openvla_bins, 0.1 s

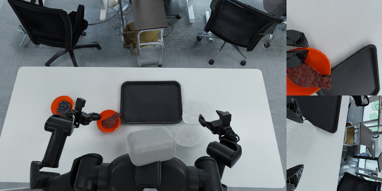R 379 96 1210, -16 -50 85, 98 -21 6, 92. L -284 132 1351, 54 -4 84, 80 35 -49, 4. Camera 1350, -1 -36 -93

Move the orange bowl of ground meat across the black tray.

128 128 128 128 128 128 255 127 126 118 126 128 128 0
